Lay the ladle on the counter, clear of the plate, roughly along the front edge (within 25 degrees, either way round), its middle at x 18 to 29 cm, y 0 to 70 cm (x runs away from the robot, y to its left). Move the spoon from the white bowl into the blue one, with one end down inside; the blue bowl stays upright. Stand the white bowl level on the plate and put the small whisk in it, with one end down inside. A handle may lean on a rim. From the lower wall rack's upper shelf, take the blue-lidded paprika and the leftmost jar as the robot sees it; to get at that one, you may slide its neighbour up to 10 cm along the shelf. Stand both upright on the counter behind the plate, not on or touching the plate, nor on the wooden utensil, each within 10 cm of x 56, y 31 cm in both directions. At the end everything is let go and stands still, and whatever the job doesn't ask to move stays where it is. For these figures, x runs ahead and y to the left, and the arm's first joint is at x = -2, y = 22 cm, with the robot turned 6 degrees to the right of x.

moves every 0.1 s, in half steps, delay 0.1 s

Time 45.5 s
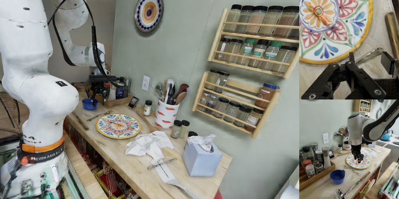C522 R444604449512598483412502452050e422469364

R574448458500510504500
R574448458500510504511
R574448460500510504511
R574448462500510504508
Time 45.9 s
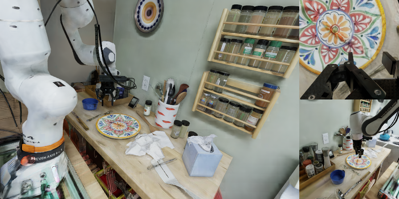C522 R458600445510598483408502461062e423469362

R576446466500510504500
R576446468500510504500
R576444470500510504500
R576444470500510502514
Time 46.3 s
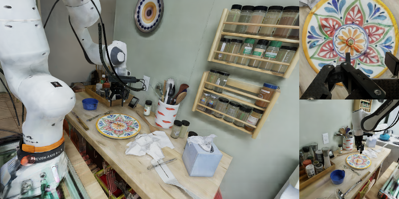C522 R472597442507598483405502469061e424469360

R576442472502508502514
R574444474502508502511
R572442472504508502500
R572442472506508502500
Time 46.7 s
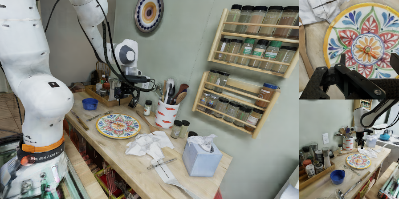C522 R486592439507599485403504478076e426469360

R570444474508508502500
R568442474510508502500
R568440476512506502500
R566440478514506502500
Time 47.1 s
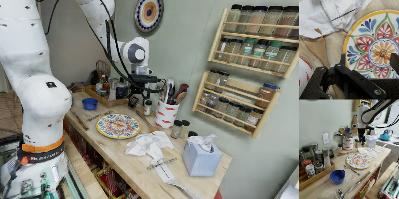C522 R500588434507599489401505486076e427469359

R566438480516506502500
R564438482520506500500
R562438486522506500500
R560438488524506500500
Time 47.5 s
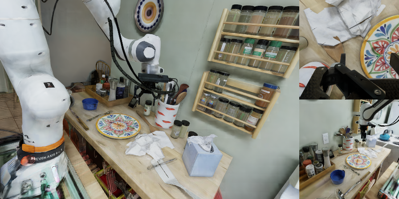C522 R514582429508599494400508494076e428469358

R558434488526506498500
R558434490528506498500
R558432490530506496500
R558430490532504496500
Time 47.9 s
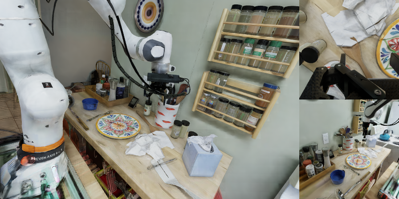C522 R526577425511599503401511503076e430469356

R556428490534504496500
R556426488534504494500
R556424488534504494500
R556424490534504492500
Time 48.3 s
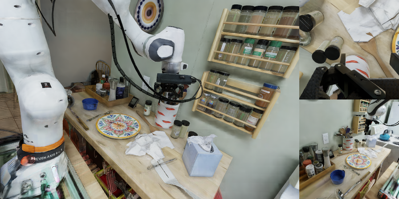C522 R539570420515598515402513512076e431469354

R556422492536504492500
R556422494536502492500
R558424494536502492500
R560424494536502490500
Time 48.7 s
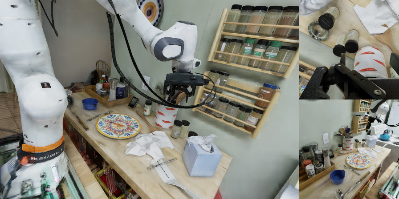C522 R550563415521594527403515521076e432469353

R564426496534502490500
R566430500534502490500
R568430504534502490500
R570430506534502488500
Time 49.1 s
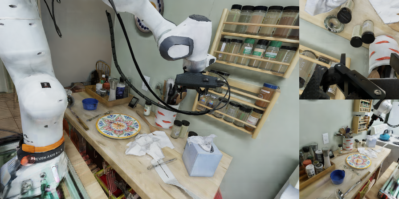C522 R562556409527588538406516530076e434469352

R570428508534502488500
R572426508534502488500
R572424508534502488500
R574424508534502488500
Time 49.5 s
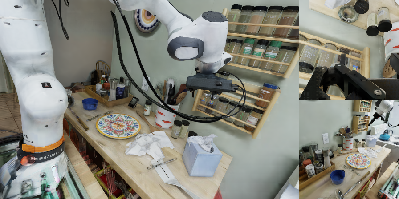C522 R574549404534581548409516539076e438470354

R574424510534502488500
R572424512536500488500
R570422514536500488500
R570420514536498488500
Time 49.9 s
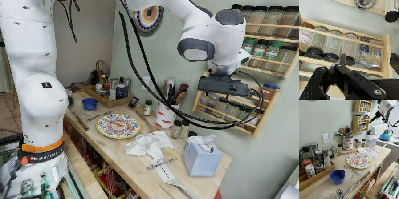C522 R587543399542572555414514548076e444471357

R572418512536498486500
R572416512534498486500
R574416510534498486500
R576414510536500484500
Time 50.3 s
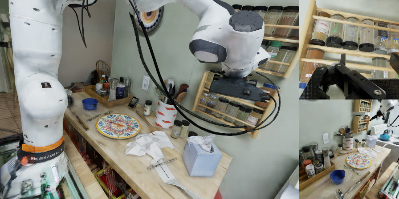C522 R598536395549563560418511556076e450473361

R578414510536500484500
R578412508536500482500
R580410508534498482500
R580408508534498482500
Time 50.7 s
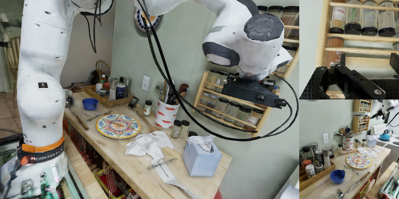C522 R610530390556552564423506563076e458476364

R580410512534498482500
R574414518530498482500
R566418524528496482500
R554422530524494482500
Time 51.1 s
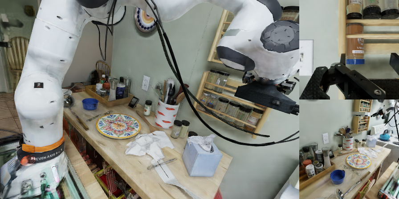C522 R622525386562542566427501568076e466480367

R534428536520492484500
R524438546516490486500
R516442554514488488500
R514444558514488488500
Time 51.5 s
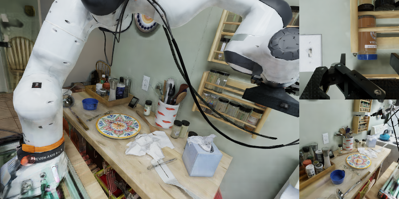C522 R627524386564539566428500570076e471484368

R512446558514488488500
R510446556514488490500
R508446554514488490500
R508444552514490490500
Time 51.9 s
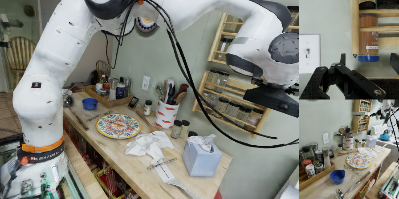C522 R630525389564538567428501569076e473486369

R506442550514490490500
R502440546514490490500
R498438542514490490500
R496438540514490490500
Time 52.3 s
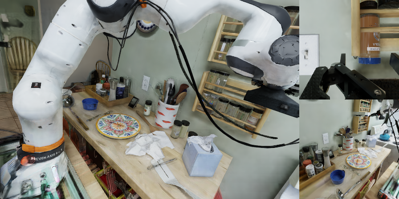C522 R632525390564538567428501569076e474487370

R494438540514490492500
R492438540514490492500
R492446534512492492500
R490462522508494494500
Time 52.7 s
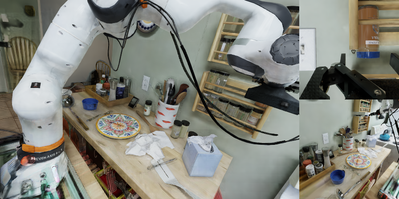C522 R632520394563534570426500567076e474487370

R488478510506496498500
R488490502
R492498498
R494502498
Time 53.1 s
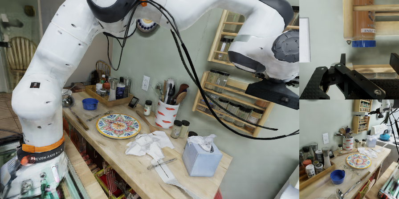C522 R631517395563531572425500566076e474486369

R494506500
R494508500
R496506500
R496504500
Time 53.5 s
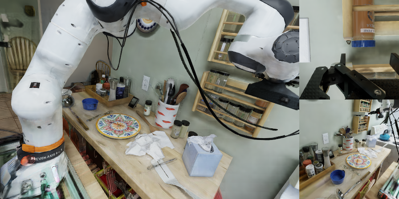C522 R631518395562531572425499566076e474486369

hold
hold
hold
hold
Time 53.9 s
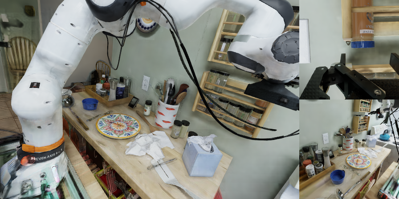C522 R631517395562531572425499566076e474486369

hold
hold
hold
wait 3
R518508512
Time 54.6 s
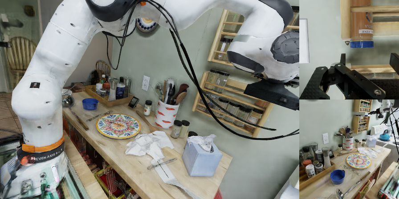C522 R631518395562531572425499566076e474486369

R534516528498500498500
R548524546
R564528556
R566528552
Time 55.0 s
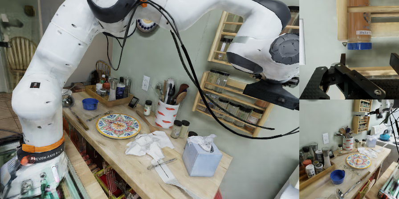C522 R632519400561531573424499564076e475488371

R564524542
R554516526
R544506512
R536502504502506500500
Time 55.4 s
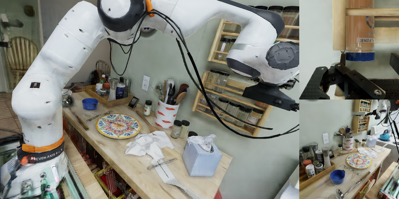C522 R636523405561532573423502564076e479491373

R530498498502506502500
R528498498504506502460
R526498498504504502460
R524500500504504502460
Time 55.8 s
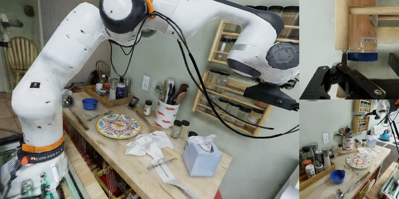C522 R638522405562531572424501565061e480492373

R518500502502502502460
R512500504502502502460
R510500504502502502460
R498484500510500494460
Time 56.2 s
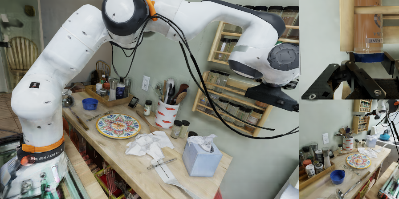C522 R639522405563531572425500566050e481494373

R488470496518500484460
R472460490524500476490
R454454488528498470490
R444452482532498466490
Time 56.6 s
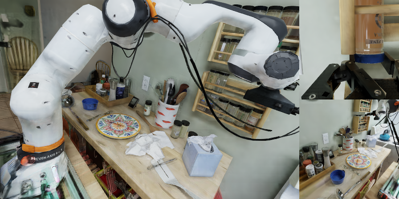C522 R640522405565521573426498567050e481493372

R434452476536498464490
R430452474538496462490
R426454474536496462490
R426448476530496468490
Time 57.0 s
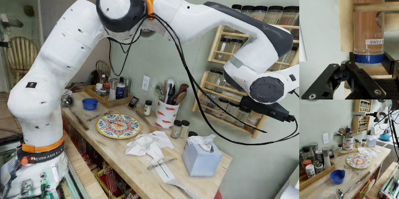C522 R636518401567498574426497567050e478490369

R424442478524496472490
R422436480514498480490
R420434480508498484490
R424444484504498490490
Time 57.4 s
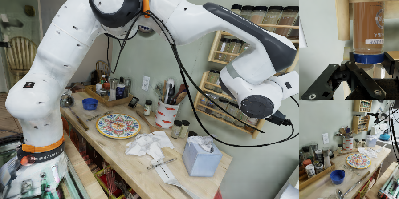C522 R631514397566486574425497567050e476487367

R430456486500498492490
R500500500500500500490
hold
R502504502
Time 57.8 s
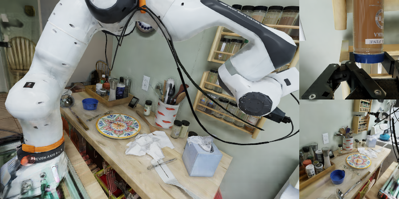C522 R630513397566486574425497567050e474486366

hold
R500496498
R498492496
R498490496
